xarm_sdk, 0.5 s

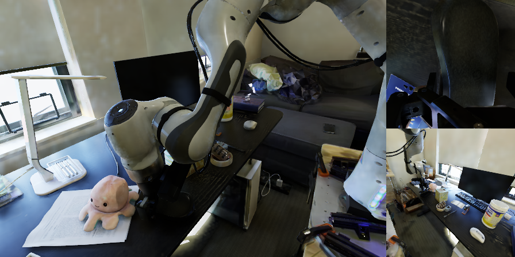R 510 295 49, 5 -25 -97, -21 94 -26, 87. Camera 172 612 519, 50 -74 -44, -84 -54 -5
arm.set_servo_cartesian([509.8, 295.2, 48.9, -165.0, 0.0, -167.7])
arm.set_gripper_position(844)

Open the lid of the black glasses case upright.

arm.set_servo_cartesian([502.7, 289.6, 50.7, -178.1, -0.4, -166.8])
arm.set_gripper_position(850)
